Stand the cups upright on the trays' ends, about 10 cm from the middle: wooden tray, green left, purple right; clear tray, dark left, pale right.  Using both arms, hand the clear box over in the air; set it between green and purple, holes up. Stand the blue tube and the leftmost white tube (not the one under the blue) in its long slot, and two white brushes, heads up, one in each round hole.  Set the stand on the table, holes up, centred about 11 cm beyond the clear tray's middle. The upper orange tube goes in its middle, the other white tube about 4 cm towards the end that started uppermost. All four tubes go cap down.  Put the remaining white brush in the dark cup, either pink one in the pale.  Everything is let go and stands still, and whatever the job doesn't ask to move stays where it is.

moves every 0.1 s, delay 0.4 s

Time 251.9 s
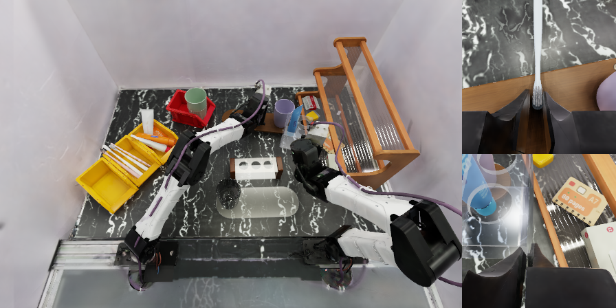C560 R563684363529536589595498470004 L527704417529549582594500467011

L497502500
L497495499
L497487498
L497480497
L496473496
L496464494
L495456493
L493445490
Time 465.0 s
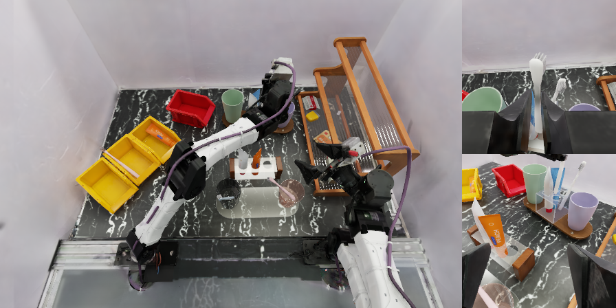C560 R555657342440495580580500560090 L530651407498507600600509502007

L501476497504502495494
L501477497504502495494
L501477497504502495494
L501477497504502495494
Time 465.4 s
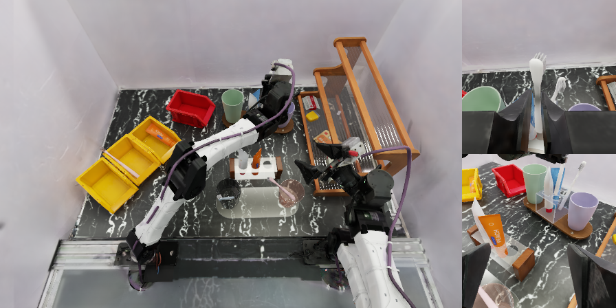C560 R555657342440495580580500560090 L530651407498507600600508502007

L501477497504502495494
L501477497504502495494
L500478497504502496494
L500479497503502496494
L499481497502501497494
L498485497
L498488497
L498488497
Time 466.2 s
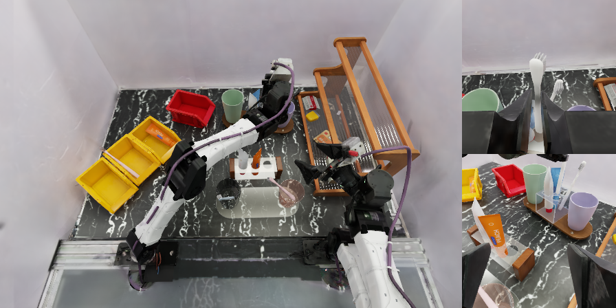C560 R555657342440495580580500560090 L531649407499505600600506500007

L498488497
L498488497
L498488497
L498489497
L499492498
L500498499
L501503500
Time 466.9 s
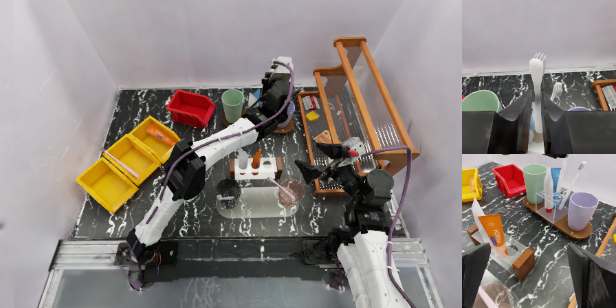C560 R555657342440495580580500560090 L530648407500504600600505500007

L502505500
L502504500
L503509500499500502494
L505514501499500503494
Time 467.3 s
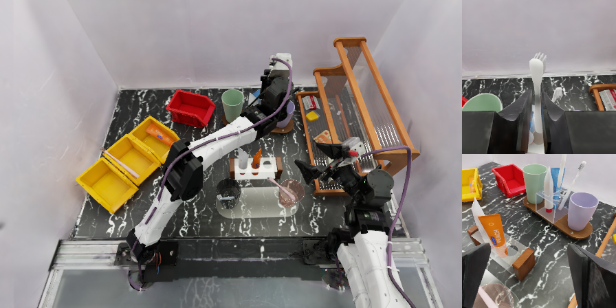C560 R555657342440495580580500560090 L530645407500503600600503500007

L506518501499500504494
L508523501499500505494
L508527501499500505494
L508532501499499506494
L507536502498499507494
L507537502497499507494
L508540503497498506494
L508544502497498507494
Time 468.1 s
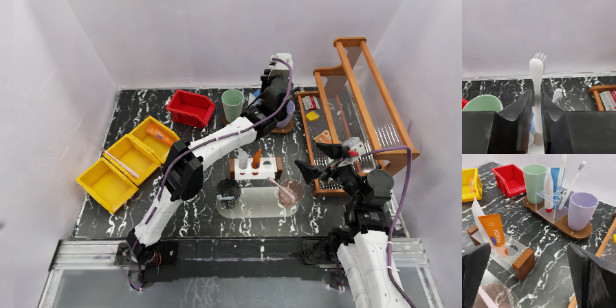C560 R555657342440495580580500560090 L530645407500502600600505500007

L508551502497498507494
L507555501496499507494
L507556501496499507494
L507554500497499506494
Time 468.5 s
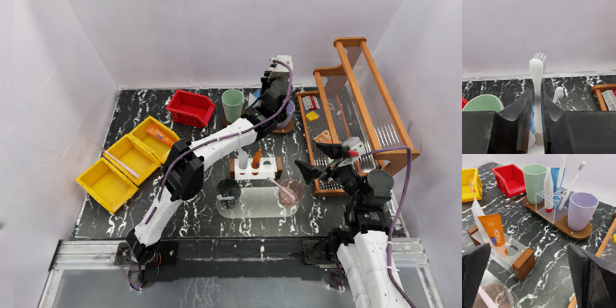C560 R555657342440495580580500560090 L530646407499501600600505501007

L507551500498499505494
L507550499498499505494
L506543500498499505494
L506540499498499504494
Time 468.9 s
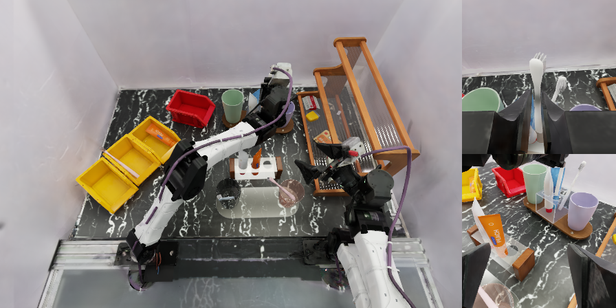C560 R555657342440495580580500560090 L530655407499503600600509501007

L505538499498499504494
L505539498497499504494
L505538498497499504494
L505539499497499504494
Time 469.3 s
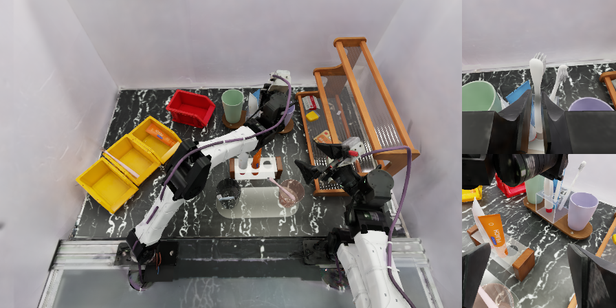C560 R555657342440495580580500560090 L530660407499502600600509501007

L504540499497499504494
L504541499497499505494
L504540499497499505494
L505536499497499504494
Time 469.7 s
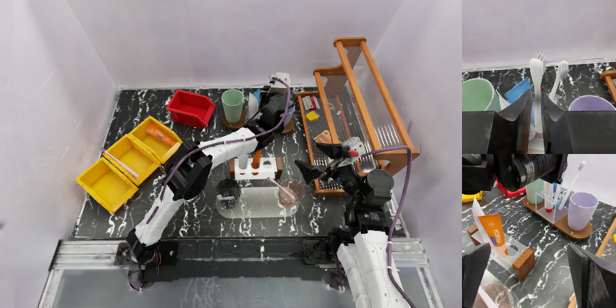C560 R555657342440495580580500560090 L530661407499502600600509501007

L505534499497499504494
L505532499497499505494
L504532499497499505494
L504533498497499505494
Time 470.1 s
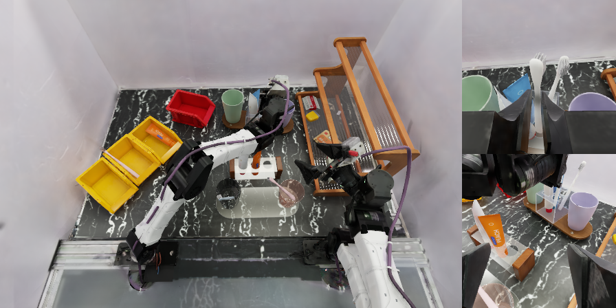C560 R555657342440495580580500560090 L530664407499502600600509501007

L504532499497499505494
L504533499497499505494
L504532499497499505494
L504532499497499505494
L504533499497499505494
L505533498496499505494
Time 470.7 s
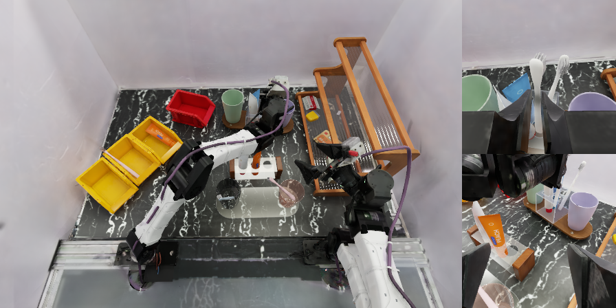C560 R555657342440495580580500560090 L530664407499502600600509501007

L504531498496499505494
L503524498497499504494
L503520497498499504494
L503520497498499504494
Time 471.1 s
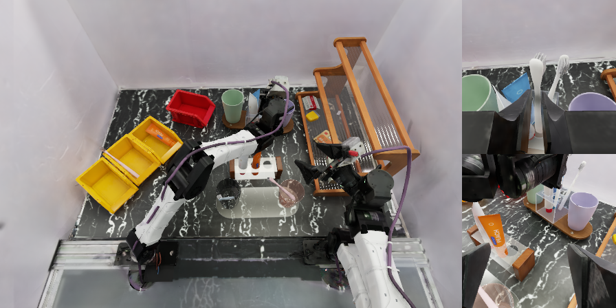C560 R555657342440495580580500560090 L530666408499502600600509501007

L503520497498500503494
L504520497498500503494
L504520498497500503494
L504517498498500503494
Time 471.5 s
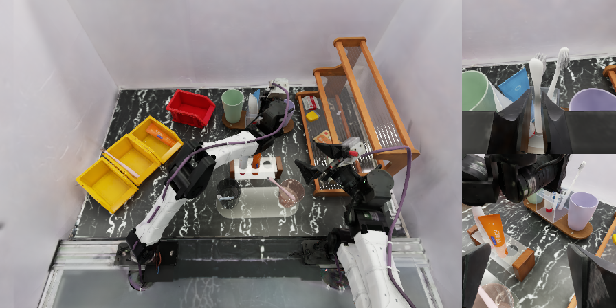C560 R555657342440495580580500560090 L530667408498503600599510502007

L504516498498500503494
L504517498498500503494
L504517498498500503494
L504517498498500503494
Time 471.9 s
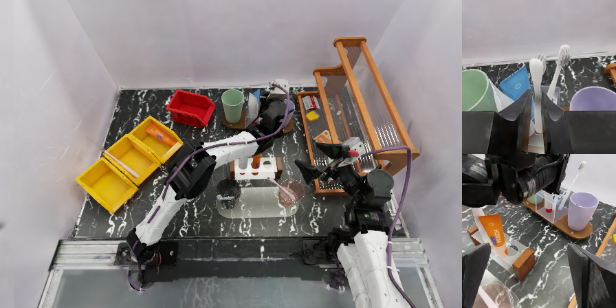C560 R555657342440495580580500560090 L530668407498503600599511501007

L504517498498500503494
L504517498498500503494
L504516498498500502494
L503512499
L501506499
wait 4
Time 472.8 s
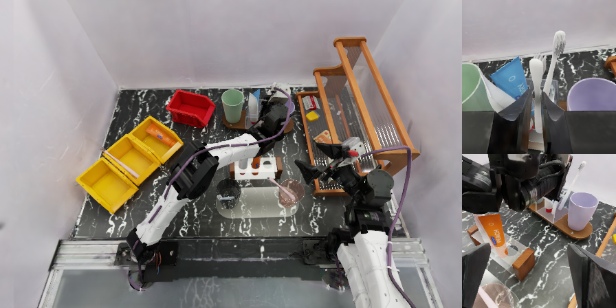C560 R555657342440495580580500560090 L531672407499505600599513501007

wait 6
L500499500500500500522
L500499500500500500522
L500499500500500500520
hold
hold
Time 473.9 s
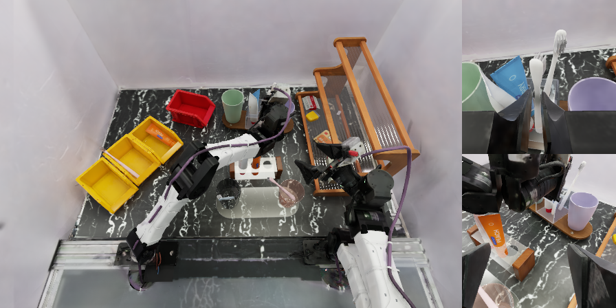C560 R555657342440495580580500560090 L531672407498505600599513501008

hold
hold
hold
hold
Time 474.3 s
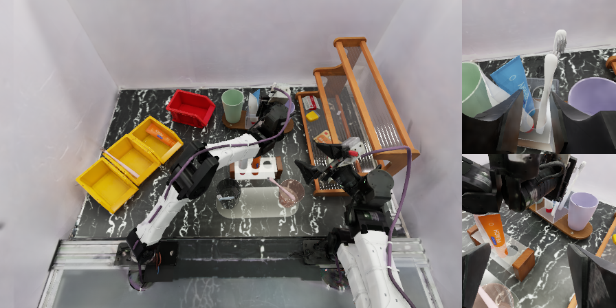C560 R555657342440495580580500560090 L531672407498505600599513501027

L500497493
L500494486
L500488480
L500476476
L499454477502500497500
L497439479503499496500
L483442479502499496500
L471451478501498496500
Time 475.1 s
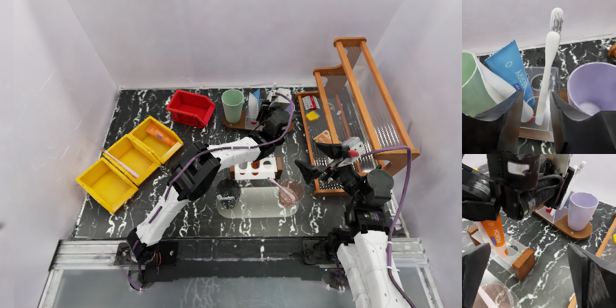C560 R555657342440495580580500560090 L532676402499508600599517500027

L466464479500499497500
L462472480499499497500
L461477481499499497500
L458482480499500497500
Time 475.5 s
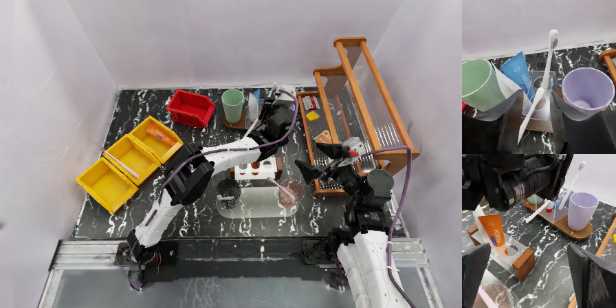C560 R555657342440495580580500560090 L530663396499506600599516500027

L468483485499500496500
L466481487500500495500
L465481487500500495500
L458485483498501497500
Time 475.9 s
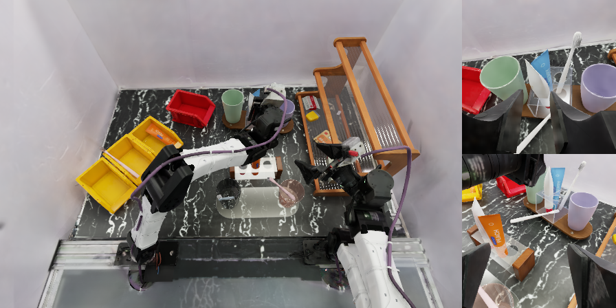C560 R555657342440495580580500560090 L519658388499508600599516500027

L467485487499501496500
L467483487499501496540
L466486486499501496540
L460491482497502498540
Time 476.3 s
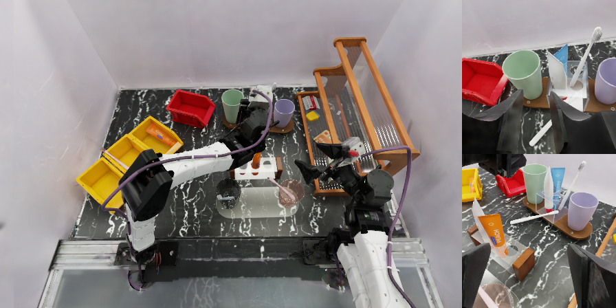C560 R555657342440495580580500560090 L507654382498510600599515501027

L468491487498501498525
L468488487498501497520
L467490485498501497508
L460496482496502499500
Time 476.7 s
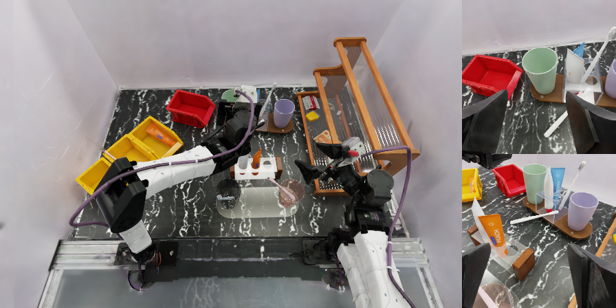C560 R555657342440495580580500560090 L499650378498511599599513501070

L468495486497502499500
L468492486497502498500
L469495484497502498500
L463500481495502500500
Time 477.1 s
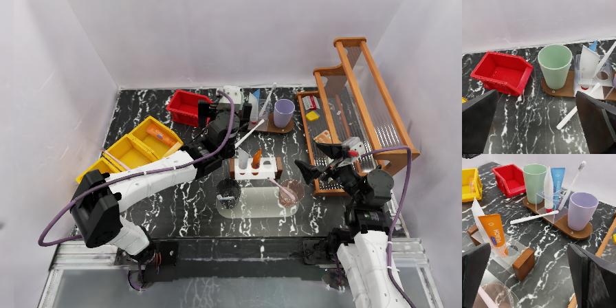C560 R555657342440495580580500560090 L488646373499512599599512500089

L470499485496501499500
L470496485496502499500
L469499484495502499500
L463502481493502500500
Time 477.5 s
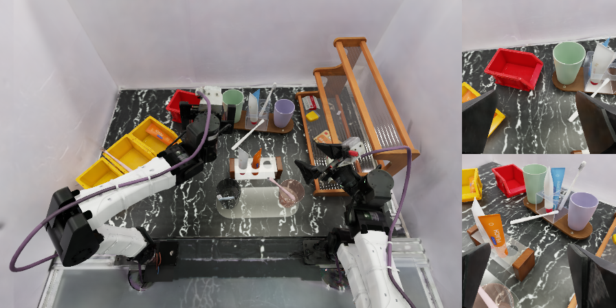C560 R555657342440495580580500560090 L478642368499513599599510499089

L470502485495502499500
L471501484494502499500
L471504484493503500500
L466505481491503500500
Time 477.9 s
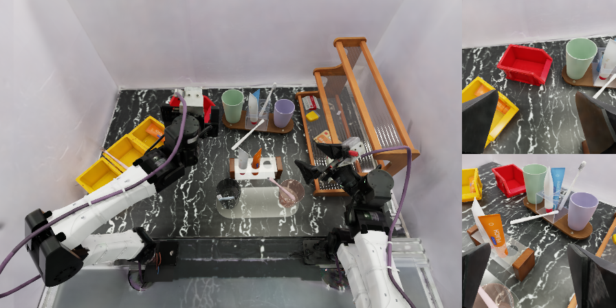C560 R555657342440495580580500560090 L468638363499515599600508500089

L474503484493503499500
L474500483493504498500
L474499483492505498500
L470496482492504498500
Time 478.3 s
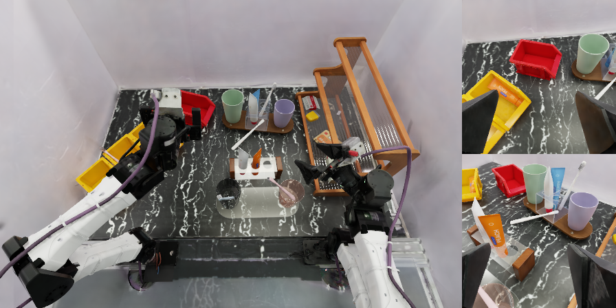C560 R555657342440495580580500560090 L457635358499518598600507500089

L471490480493505497500
L477489481494506496500
L482493484494507497500
L492497489495507498500
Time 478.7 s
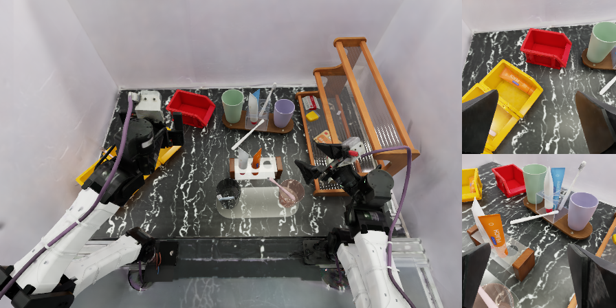C560 R555657342440495580580500560090 L445636353498524597600506500089

L497500491495507499500
L498498492496507500500
L495493493498506500500
L493490494499504500500
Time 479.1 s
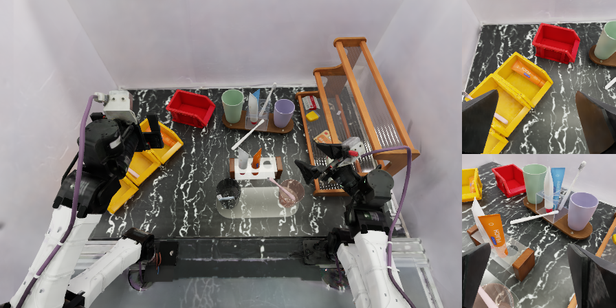C560 R555657342440495580580500560090 L436632347499528596600501500089

L496490494500505499500
L497491495500505499500
L497492495500504500500
L497491495500504500500
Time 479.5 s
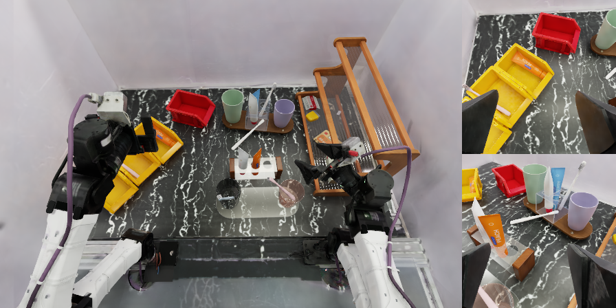C560 R555657342440495580580500560090 L433632345501532595600501499089

L499491496501504500500
L500491498502504500500
L502492499502504500500
L503492500502504500500
